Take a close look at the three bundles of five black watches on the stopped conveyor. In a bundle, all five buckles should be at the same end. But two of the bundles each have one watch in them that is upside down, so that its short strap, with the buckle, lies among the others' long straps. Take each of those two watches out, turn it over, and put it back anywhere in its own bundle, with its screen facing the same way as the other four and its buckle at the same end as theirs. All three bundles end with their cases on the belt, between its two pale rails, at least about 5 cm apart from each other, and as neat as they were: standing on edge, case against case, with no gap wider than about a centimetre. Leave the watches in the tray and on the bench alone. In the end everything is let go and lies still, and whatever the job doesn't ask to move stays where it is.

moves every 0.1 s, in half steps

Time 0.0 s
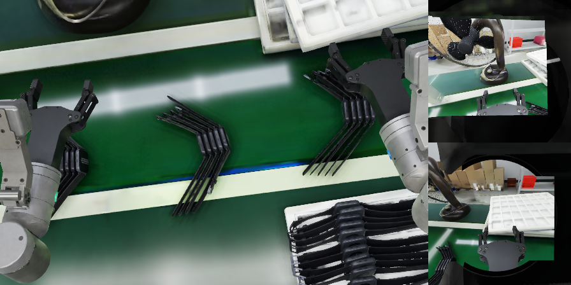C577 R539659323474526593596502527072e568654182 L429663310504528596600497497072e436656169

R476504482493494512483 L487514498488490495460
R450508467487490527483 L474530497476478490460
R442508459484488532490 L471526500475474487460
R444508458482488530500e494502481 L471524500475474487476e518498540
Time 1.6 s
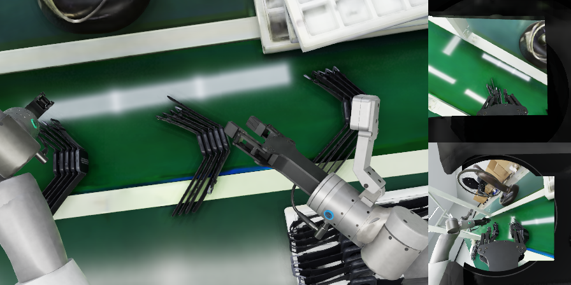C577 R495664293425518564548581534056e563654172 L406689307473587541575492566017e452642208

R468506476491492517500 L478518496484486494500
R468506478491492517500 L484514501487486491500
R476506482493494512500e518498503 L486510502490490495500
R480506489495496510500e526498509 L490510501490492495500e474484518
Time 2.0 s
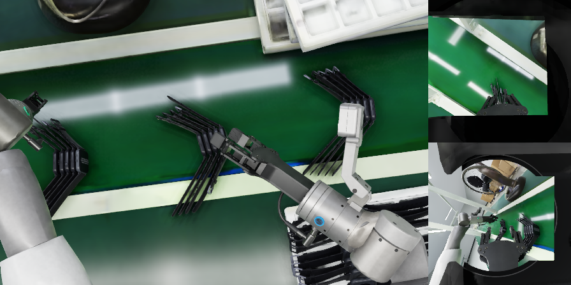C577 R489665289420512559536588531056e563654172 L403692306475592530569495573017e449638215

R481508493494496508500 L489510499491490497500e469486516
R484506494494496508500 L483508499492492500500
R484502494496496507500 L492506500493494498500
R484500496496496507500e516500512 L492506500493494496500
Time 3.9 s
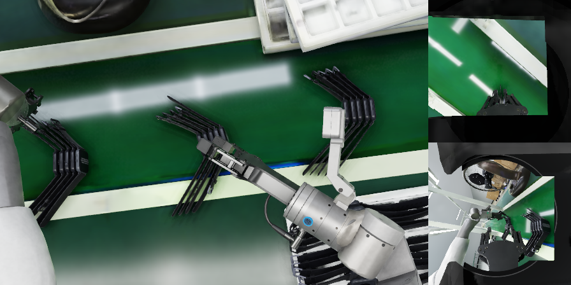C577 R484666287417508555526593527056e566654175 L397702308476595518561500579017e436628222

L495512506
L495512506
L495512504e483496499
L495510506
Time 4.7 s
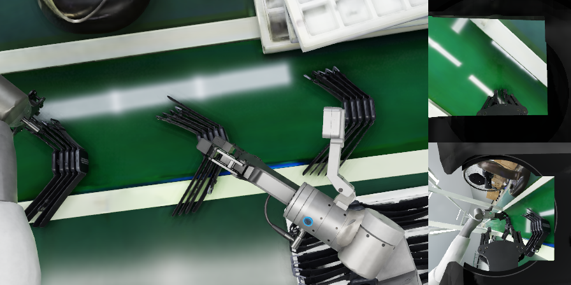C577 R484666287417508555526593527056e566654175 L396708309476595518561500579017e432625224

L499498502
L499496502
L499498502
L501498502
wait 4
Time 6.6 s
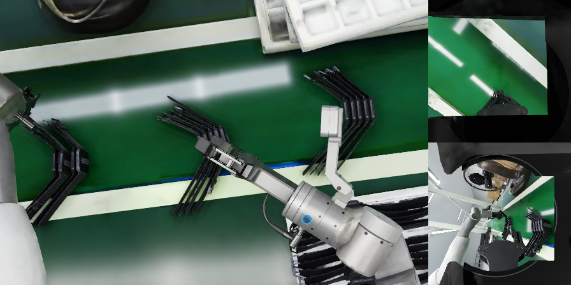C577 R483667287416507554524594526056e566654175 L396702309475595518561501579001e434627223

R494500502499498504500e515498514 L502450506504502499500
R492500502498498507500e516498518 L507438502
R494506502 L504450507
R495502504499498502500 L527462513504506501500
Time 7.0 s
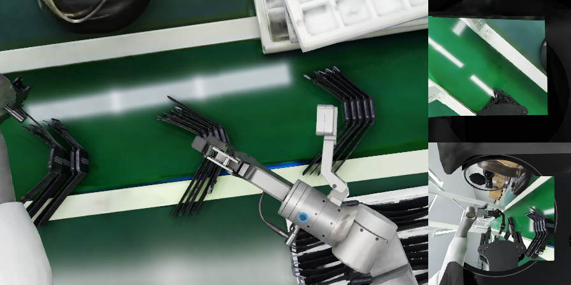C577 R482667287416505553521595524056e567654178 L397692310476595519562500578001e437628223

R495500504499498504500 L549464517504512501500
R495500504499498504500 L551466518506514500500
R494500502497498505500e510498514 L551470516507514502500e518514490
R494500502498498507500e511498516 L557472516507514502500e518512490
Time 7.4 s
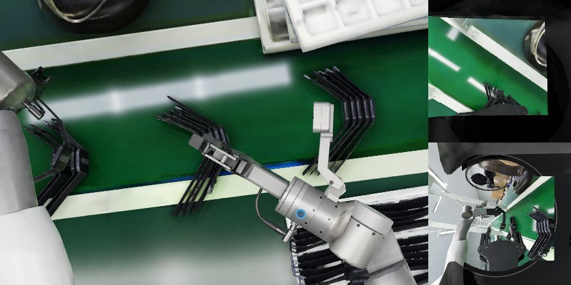C577 R480667288414502552516596523056e567654180 L409685313478594525570497571001e443630222

R497506503 L553474516505514503500
R495504504499498502500 L555472517505514503500
R495500504497498505500 L560470518505516503500
R494500502497498505500 L558472518504516501500
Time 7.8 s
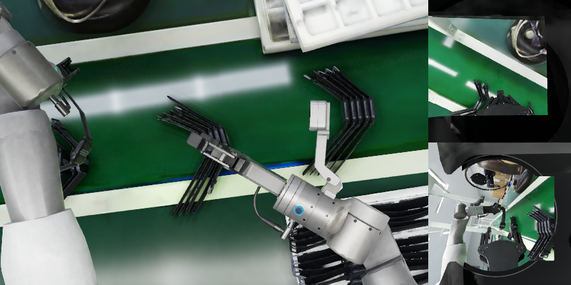C577 R479667289414501551513597522056e568654182 L421681316479593531577496563001e448631221

R492500502497498505500 L555472517506514500500e505504496
R492500502497498505500e507498517 L560470518507516502500e503504495
R492500502499498504500e509498516 L546472515506514507500
R497504503499496502500 L553472517505514503500
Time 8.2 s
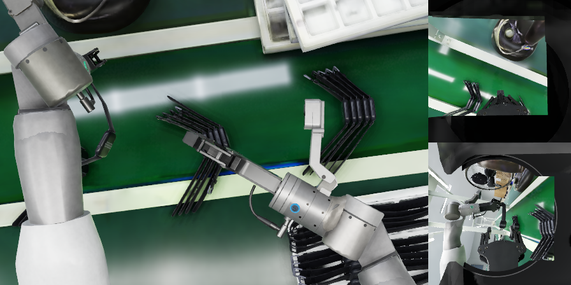C577 R477667289413498549509598520056e568654184 L433676320482591536584495555001e450631220

R495502504497498505500 L562470519504516501500
R495502504499498504500 L558470518507516502500e495496504
R494502502499498504500 L558470518507516502500e489498503
R495500504497498505500 L544472516506514505500
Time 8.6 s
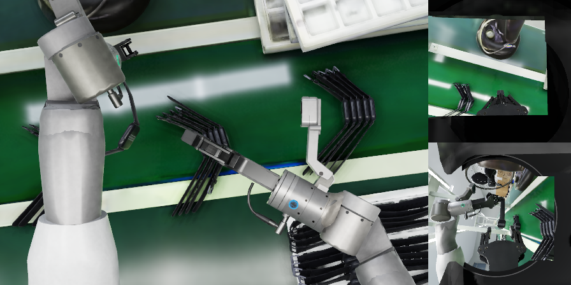C577 R476668289412496548506598519056e567654186 L446671323486590541589494544001e451631221

R494500502497498505500 L547472517505512503500
R496500501 L533482511502508501500
R496500501e510498512 L526484509502508501500e481494506
R496498501499500504500e512496511 L526484509504508501500e473494506
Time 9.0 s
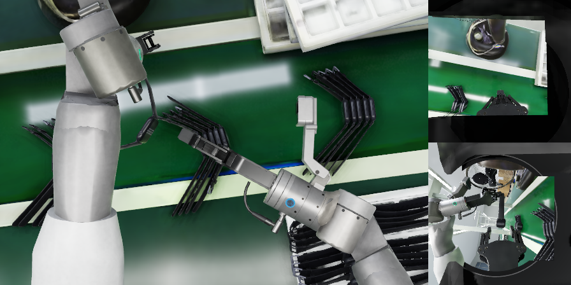C577 R475668290412494547503598518056e567653187 L454668325490589544592492538001e451629222

R499504502 L513482509504506505500
L515484508503504503500
L515488508502504501500
R500500500501498502500 L514490506e475492507
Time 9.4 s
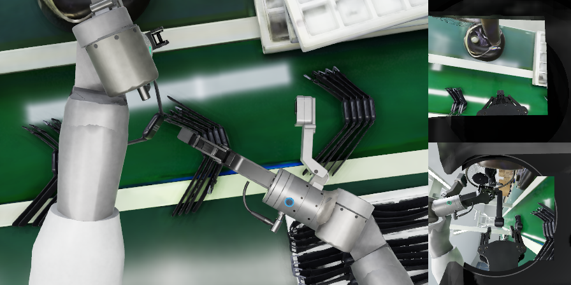C577 R475668290412494547502598517056e568653188 L459666326491589545593492535001e449628223

L510490505502504501500e467490508
R501502502 L496488507504504505500
L506490507
R498500501 L508490506502502501500
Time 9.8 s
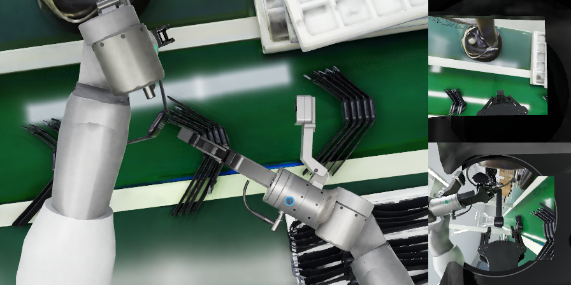C577 R475668290412493547502598517056e568653189 L460665327490588546594493533001e446627224

L506492505e481490506
L501494502e479492506
L486494502
L494496502
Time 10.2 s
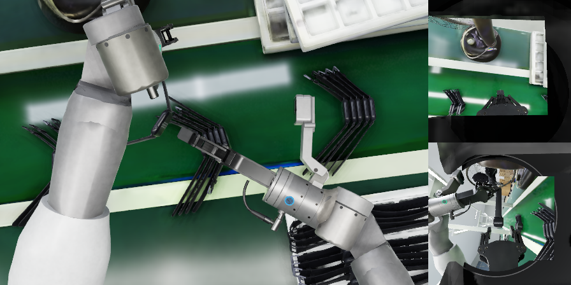C577 R475668290412493547502598517056e568653189 L461664327490588547594493532001e444626225

L497496503
L497496503
L498496501
hold
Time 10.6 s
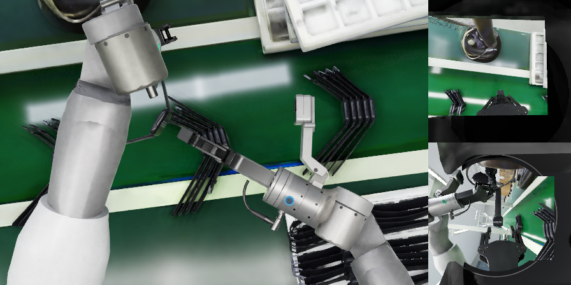C577 R475668290412493547502598518056e567653189 L461664327490588547594493532001e444626225

hold
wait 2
R481496508496502501500
R468494512494504500500
R466490512496506499500
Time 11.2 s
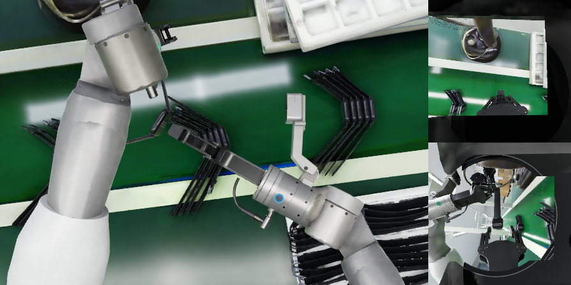C577 R470668292413495548503599515056e565653190 L460664327490588547594493532001e444626225

R481492508
R485492505e501498510
R484494509498502501500e504498513
R485498507
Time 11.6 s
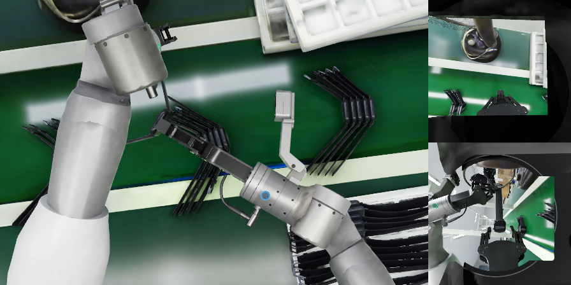C577 R467667293413495550502599514056e563653191 L460664327490588547594493532001e444626225

R487500506499502498500
R487498506498504499500
R485498505
R487494506e505498511
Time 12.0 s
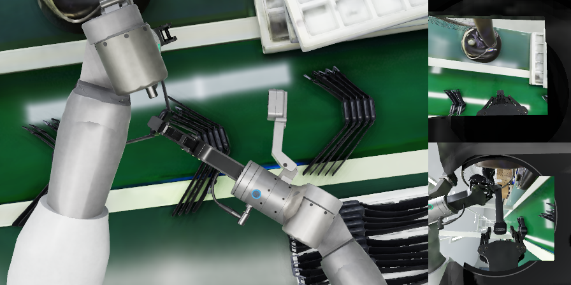C577 R464666294414496551503599512056e561653192 L460664327490588547594493532001e444626225

R491498505e513496515
hold
R502504501
R505502503
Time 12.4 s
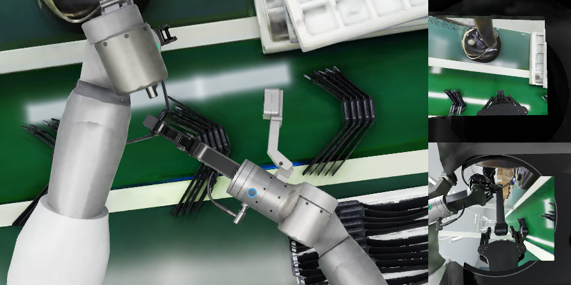C577 R463666294414496551503599513056e563653194 L460664327490588547594493532001e444626225

R502502501
R502502501
hold
R502500501499502498471
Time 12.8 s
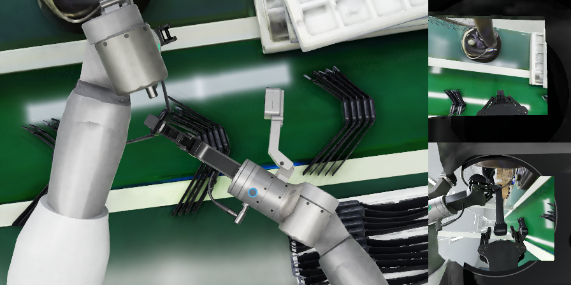C577 R463666294414497551504599512050e563653194 L460664327490588547594493532001e444626225

R500500500500502500471
R499498498500500500482
R499500498500500500490
R500498500500500500490
R500500500500500500490
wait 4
L498500501500500500524
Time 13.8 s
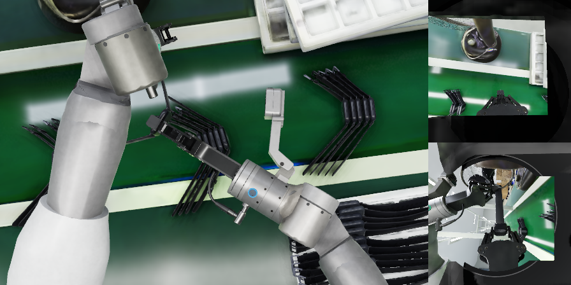C577 R463666294414497552504599512037e563653193 L460664327490588547594493532004e444626225

L498500501500500500524
L500500500500500500517
hold
hold
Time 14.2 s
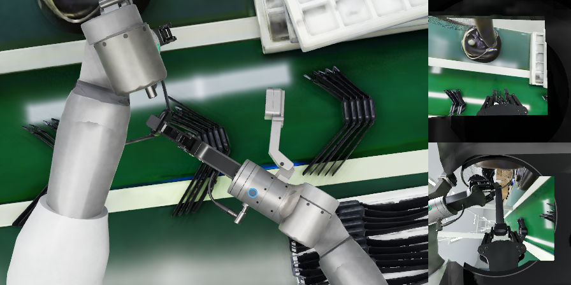C577 R463666294414497552504599512037e563653193 L460664327490588547594493532024e443627224

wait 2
L503488495507510502500
L503474489512518505500
L503472482514520506500
L504472480516520504500e437516477
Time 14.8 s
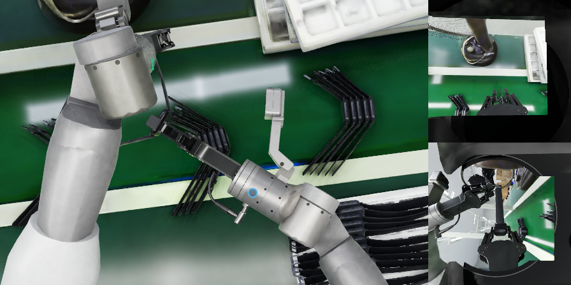C577 R463666294414497552504599512037e563653193 L461659325494583555598493520024e438630221

Re513496509 L505476475513522502500e422510477
Re516496510 L494476473513522509500
L503480468512524505500
L504484463511524503500e428502469
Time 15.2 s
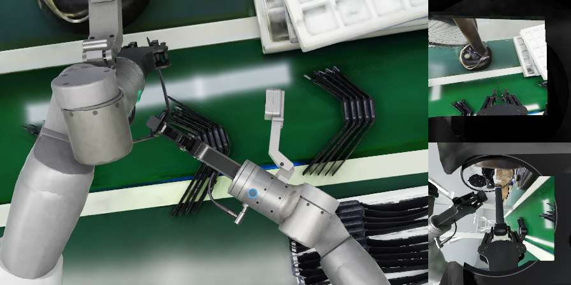C577 R463666294414497552504599512037e564653194 L462654319502577563600495503024e425633215

L501484462511524503500e418490470
L497482461512524505500
R500500500539502476490 L499484456507524504500
R500500500578504454490 L498488452506524505500e428476469
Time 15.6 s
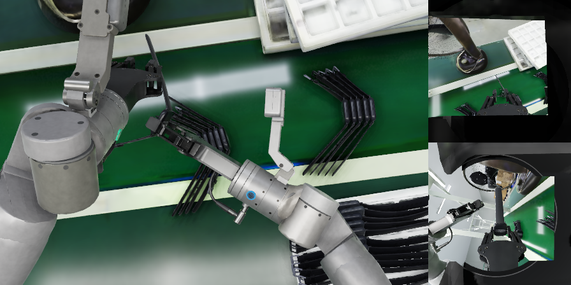C577 R463667295415497552512596524037e566652195 L462650312511573567599497487024e413632210

R497496497589502448490 L497492447501524504500e422464469
R497500497588502446490 L489494441498524509500
R499502498586502445490 L491498436494526508500
R499502498586502445490 L492502431492524507500e441460470
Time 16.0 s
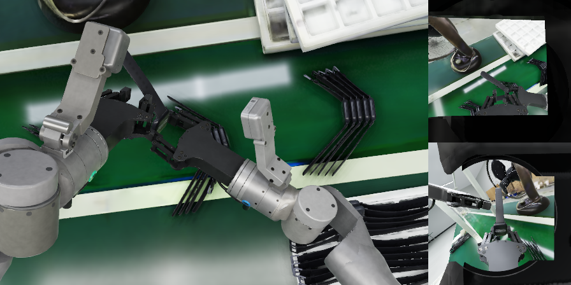C577 R463666294415497552547539579037e572649202 L461649298522576562594500467024e398625203

R499500498588502446490 L486502433492522507500e439450470
R499500498588502446490 L484502434492522509500
R502502499586502447490 L488504433490522509500
R502500499576502454490 L492502438492520509500e461456474
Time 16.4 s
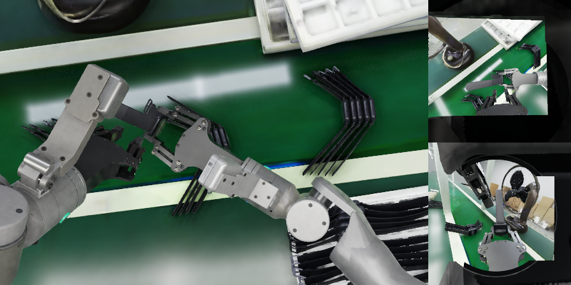C577 R463666294415497552551471581037e577646208 L459650286526580554588503453024e390618197

R500502500550500471490 L494500460495514506500e466454483
R499502498556500464490 L497510490499506502500
R502502499581504451490 L505522511
R502498499580502453490e510488514 L510528512
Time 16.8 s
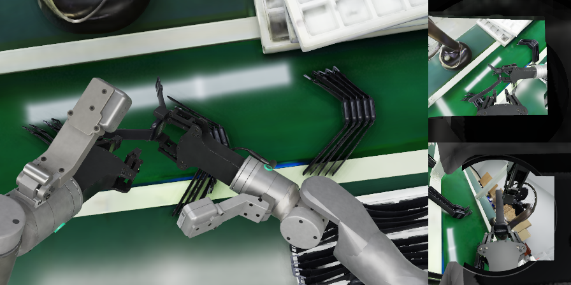C577 R463666294415497552531417546037e579643212 L458652283527582551585504448024e386613196

R499498498565502460490e507492510 L513524509e498478513
R501498502551502468490 L509518508e491466513
R499498498528500483490 L497508505
R502498499525500486490 L499508504
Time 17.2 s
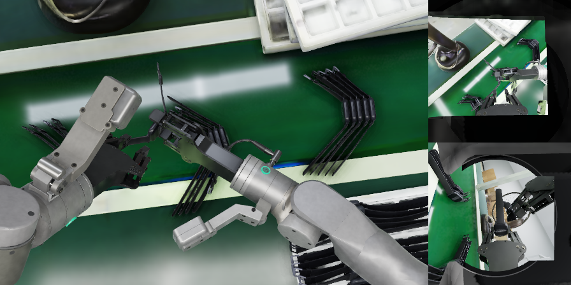C577 R463666295415497552513402515037e580641214 L460655284527582550585504448024e386609198

R501500498535500479490 L502512508
R499500498541502475490 L506514507e497476511
R499500498539502476490 L507514504e495470512
R499500498528500483490 L499508504
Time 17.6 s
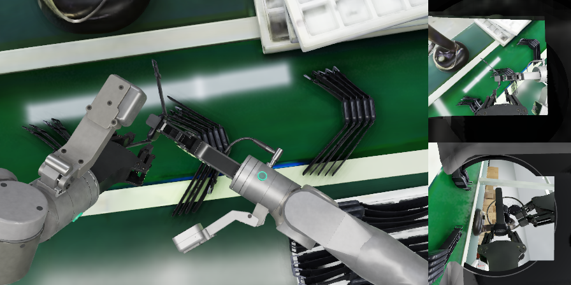C577 R463666294415497552496401487037e581639216 L461658285528582550585503448024e385607199

R502500499512498492490 L499504502
R502502499
hold
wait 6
L505514509498502501500
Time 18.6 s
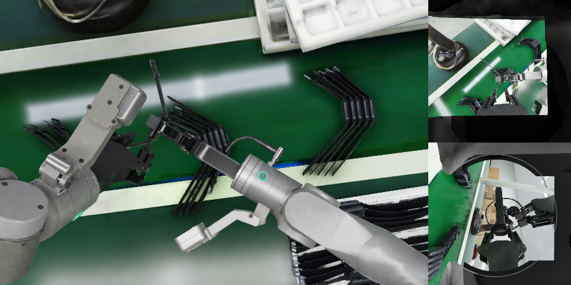C577 R463666294414497552494401484037e582639217 L461659286528582550585503448024e385606199

L507524515
L506526513498504501500
L504522507e502484512
L504518505e500480513
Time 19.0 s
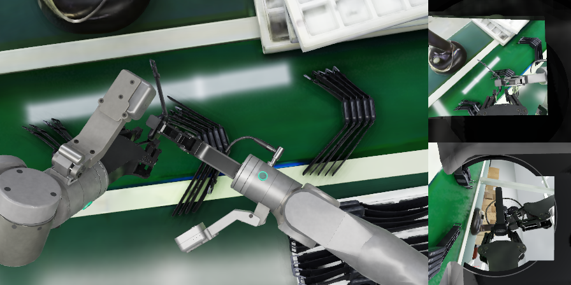C577 R463666294414497552494401484037e582639217 L462663288529582549584503446024e387606202

L500512506
L500512508
L506512507
L506514507
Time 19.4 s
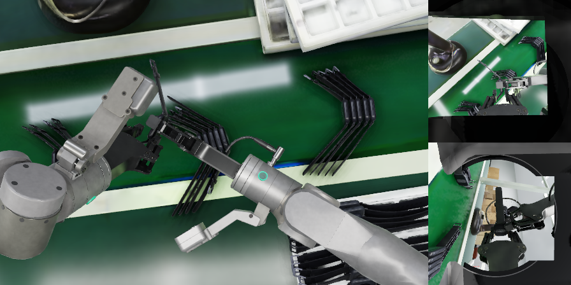C577 R463666294414497552494401484037e582639217 L462665290528582549584504446024e387605203

L506512505e503488511
L502508501e500486508
hold
hold
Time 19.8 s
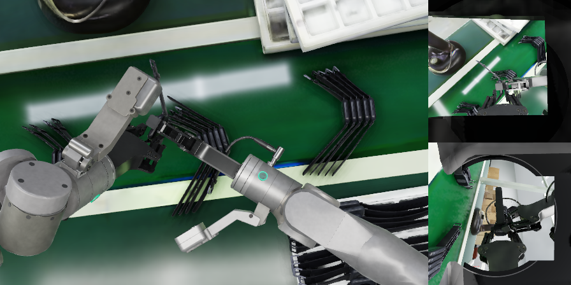C577 R463666294414497552494401484037e582639217 L463667291528582549584503446024e388604204

hold
L499500498498500501477
L499500498498500501477
L500500500500500500488
